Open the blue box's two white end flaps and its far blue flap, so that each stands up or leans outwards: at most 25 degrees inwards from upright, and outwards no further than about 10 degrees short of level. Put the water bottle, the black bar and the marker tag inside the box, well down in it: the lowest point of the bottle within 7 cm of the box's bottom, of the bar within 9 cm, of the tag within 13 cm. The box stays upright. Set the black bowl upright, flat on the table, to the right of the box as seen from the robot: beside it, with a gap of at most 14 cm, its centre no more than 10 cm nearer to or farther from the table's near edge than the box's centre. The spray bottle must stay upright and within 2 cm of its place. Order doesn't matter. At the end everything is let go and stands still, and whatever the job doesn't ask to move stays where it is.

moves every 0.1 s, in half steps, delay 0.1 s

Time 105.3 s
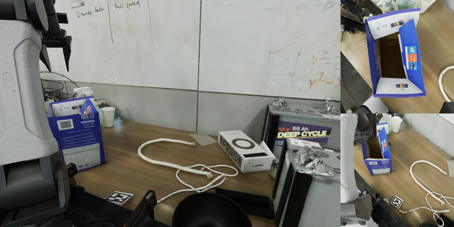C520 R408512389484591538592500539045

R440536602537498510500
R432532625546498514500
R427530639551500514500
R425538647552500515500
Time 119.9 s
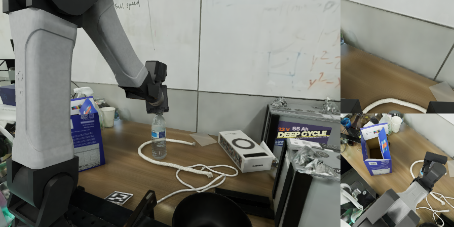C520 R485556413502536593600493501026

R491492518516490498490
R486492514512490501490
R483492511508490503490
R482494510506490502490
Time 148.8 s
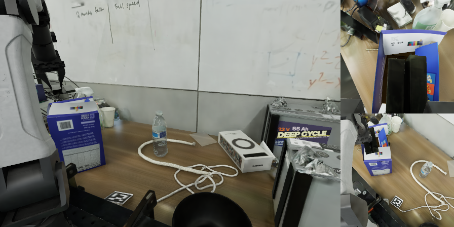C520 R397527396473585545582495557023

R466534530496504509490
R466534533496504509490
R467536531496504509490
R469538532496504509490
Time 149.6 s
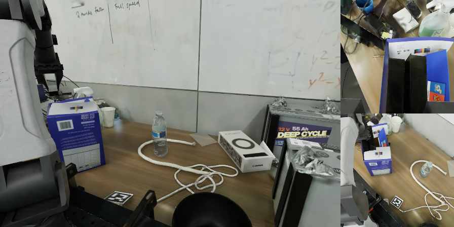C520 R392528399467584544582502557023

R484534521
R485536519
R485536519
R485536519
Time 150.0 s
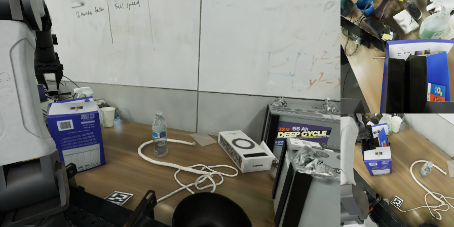C520 R391528400466583545582503557023

R489532517
R493522510
R497508505
hold
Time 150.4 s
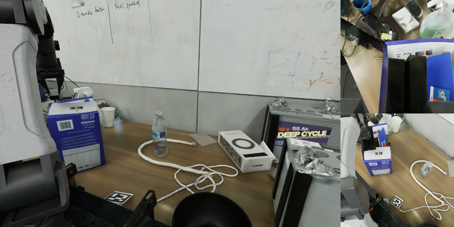C520 R390532402467584544583504556023

hold
hold
R502502497
hold
R502502497
R502502497
hold
R504502498
R504502498
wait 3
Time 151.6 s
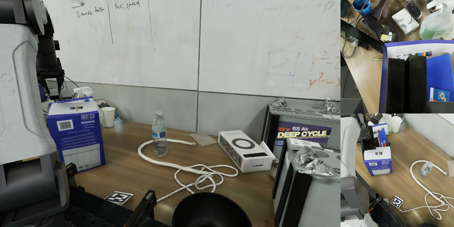C520 R390533402467584544583504555023

hold
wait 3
R496492517508500503490
R492486533513500506490
R489482550519500510490
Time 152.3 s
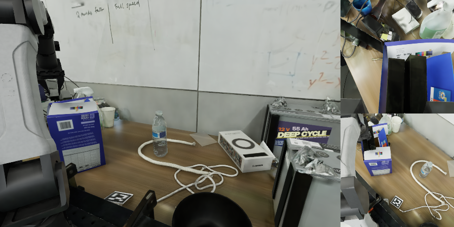C520 R389533403466583545583504555023

R485478562526498512490
R486478572527498513490
R486480575529496514490
R485484574527496513490
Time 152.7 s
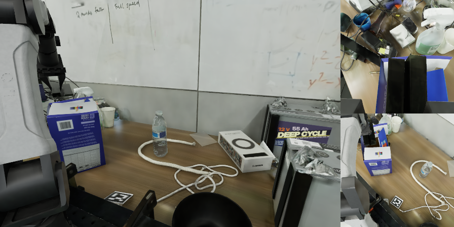C520 R388529410462576553583502555023

R482490574527494513490
R485500555519494508490
R489510536509496504490
R494534520
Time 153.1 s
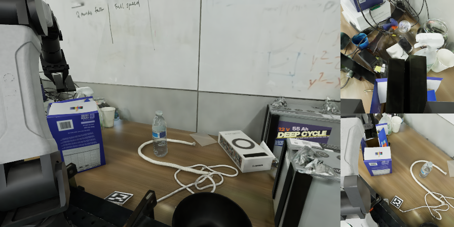C520 R386525418458566562583500556023

R498554513496496499490
R499570509493496500490
R501572510493496500490
R499570512493496500490
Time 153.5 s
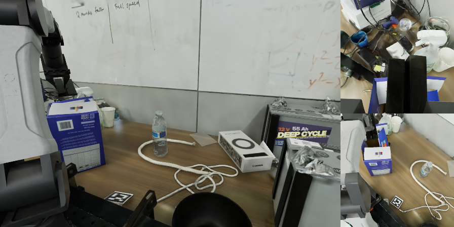C520 R386531418458567561583501556023

R498568513494498501490
R502560504494498501490
R509554494494498501490
R513538484496498499490
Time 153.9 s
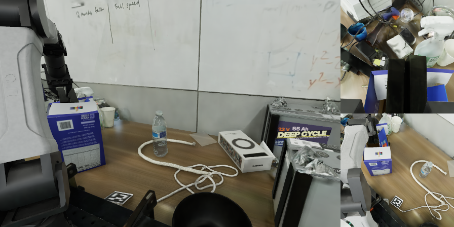C520 R387541417458570558582503557023

R517518478496498499490
R510494488
R510474488505498503490
R510464488507498504490
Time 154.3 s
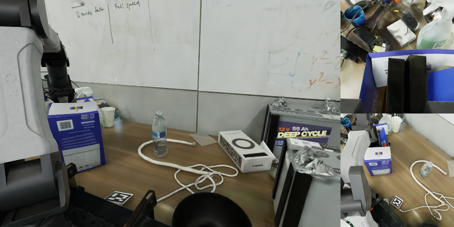C520 R388549413460574554583504556023

R512464482507498504490
R508466491507498504490
R509472494507498504490
R507474493505498503490
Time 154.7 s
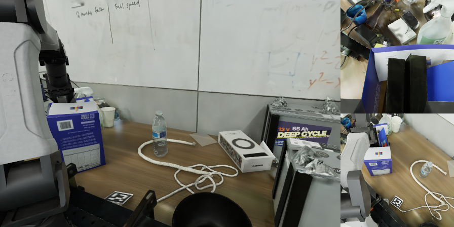C520 R390547410460574554583504556023

R509476489
R510474488
R509472489506498502490
R508470496506498502490
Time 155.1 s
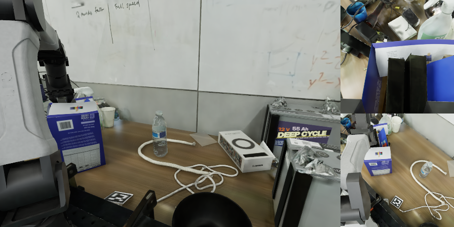C520 R391548408460575553583504556023

R503470502508498503490
R503474502506498502490
R503474502506498502490
R503474502506498502490
R503474502506498502490
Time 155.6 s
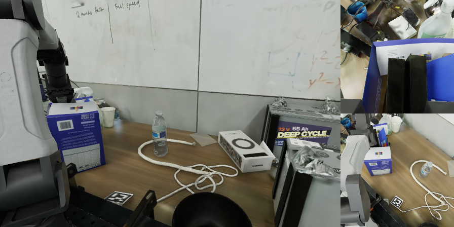C520 R391547407460575553583504556023

R503478502505498503490
R503486502
R502494501
hold
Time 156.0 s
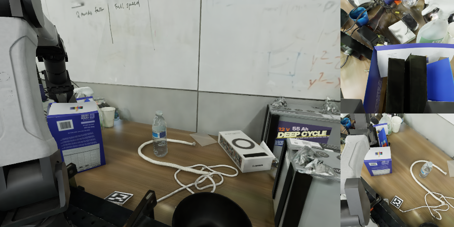C520 R392544408459573555582503557023

R497504501
hold
hold
hold
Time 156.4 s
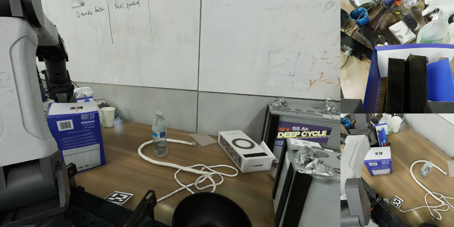C520 R392544408458573555582504557023

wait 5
R508490488497500498490
R514476476493500496490
R520464470494500494490
R524448468496502495490
R524432468502502494490
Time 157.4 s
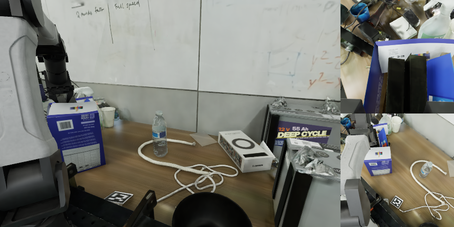C520 R393543405460575552582504557023

R527424470504502493490
R530428462504502491490
R534436455502502489490
R535446447499502490490
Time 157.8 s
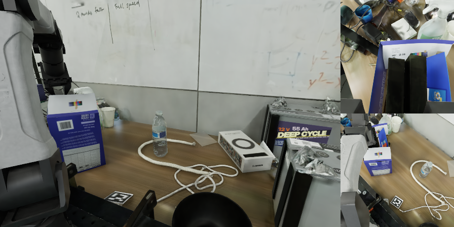C520 R395535400459575553581503558023

R537454440498502492490
R538470439497504491490
R539488434495504489490
R539514434491504489490
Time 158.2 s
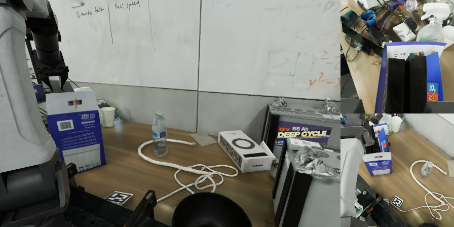C520 R398526394458572555581502559023

R537532436489504488490
R531542449484504487490
R525544462481504485490
R508528491480506487490
